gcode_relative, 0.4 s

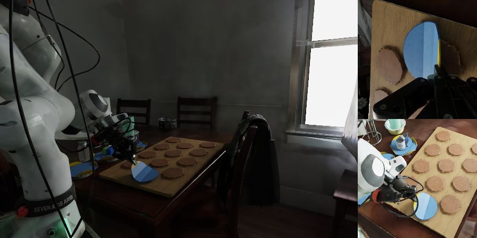R 336 118 76, 28 -49 -83, -40 72 -56, 2. Camera -123 -622 437, 69 69 -21, 70 -71 -4

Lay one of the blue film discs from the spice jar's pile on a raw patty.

G91 G1 X-0.1 Y0.0 Z0.3 A0.0 B0.0 C0.0 S0.3
